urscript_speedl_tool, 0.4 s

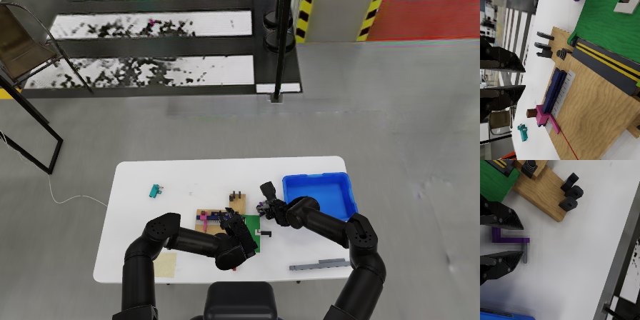R 80 1299 485, -24 85 46, 88 0 47, 35. L -95 1209 422, -35 67 66, -87 3 -50, 21. Camera 1339, -2 87 49, 100 2 0

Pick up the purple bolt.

speedl(in_tool([-0.001, -0.001, 0.032, 0.00, 0.00, 0.00]), a=5) # right
rq_move(167) # right
speedl(in_tool([0.000, 0.000, 0.000, 0.00, 0.00, 0.00]), a=5) # left
rq_move(202) # left
